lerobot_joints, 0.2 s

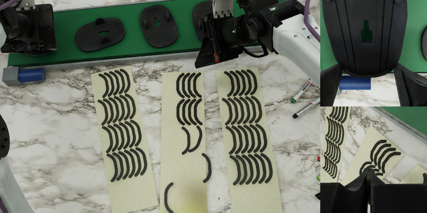R joints 25 127 105 -35 -35 9, 426 -2 99, 17 72 -67, 48 -66 -58, 0. L joints 11 122 100 -38 3 4, 489 397 68, 48 5 -88, 9 -100 0, 80. Camera 4 0 852, 38 10 -92, 4 -99 -9
{"right_j1.pos": 24.7, "right_j2.pos": 126.7, "right_j3.pos": 104.7, "right_j4.pos": -35.2, "right_j5.pos": -35.5, "right_j6.pos": 9.3, "right_grip.pos": 0, "left_j1.pos": 11.1, "left_j2.pos": 122.1, "left_j3.pos": 99.5, "left_j4.pos": -38.0, "left_j5.pos": 3.3, "left_j6.pos": 4.0, "left_grip.pos": 91}

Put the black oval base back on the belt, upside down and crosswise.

{"right_j1.pos": 24.7, "right_j2.pos": 126.7, "right_j3.pos": 104.7, "right_j4.pos": -35.2, "right_j5.pos": -35.5, "right_j6.pos": 9.3, "right_grip.pos": 0, "left_j1.pos": 11.1, "left_j2.pos": 122.3, "left_j3.pos": 99.8, "left_j4.pos": -37.9, "left_j5.pos": 3.5, "left_j6.pos": 4.1, "left_grip.pos": 73}
